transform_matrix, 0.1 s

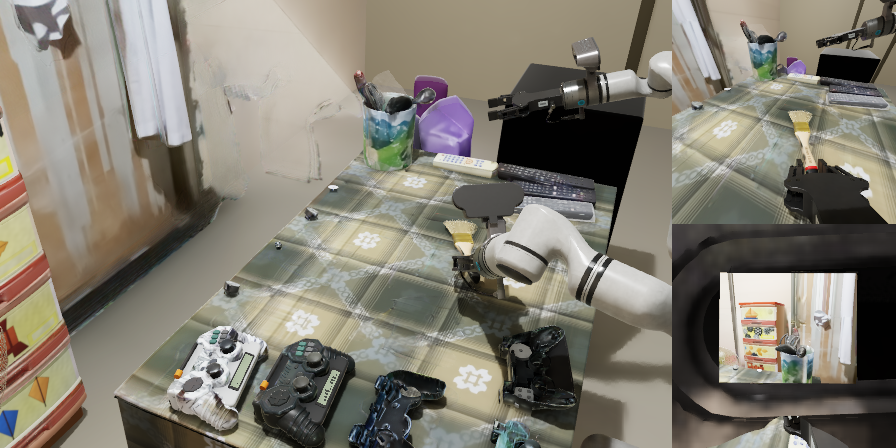R 433 -318 145, 92 27 -27, 28 -96 0, 66. L 342 80 15, 35 -69 -64, -89 -45 -1, 30. Camera 146 961 634, 39 -76 -52, -89 -46 0
right matrix: 0.262 0.277 0.924 0.433 0.080 -0.961 0.266 -0.318 0.962 0.004 -0.274 0.145; gripper: 0.066
left matrix: 0.278 -0.895 0.350 0.342 -0.572 -0.447 -0.688 0.080 0.771 -0.008 -0.636 0.015; gripper: 0.030

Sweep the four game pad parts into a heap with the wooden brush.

left gripper: 0.026
